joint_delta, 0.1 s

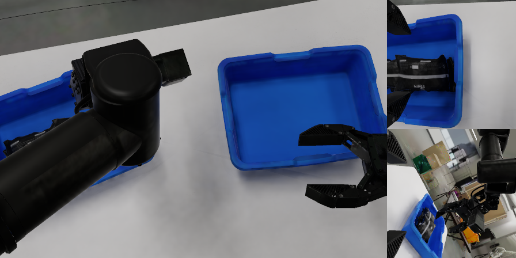R joints -10 -44 38 -74 -52 -13 64, 350 -124 229, 21 97 -9, 88 -22 -41, 96. L joints -66 18 -90 -70 -13 69 -55, 530 181 150, 21 24 -95, -96 -14 -25, 85. Camera 210 65 921, 31 -6 -95, -19 -98 0

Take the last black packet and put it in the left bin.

done
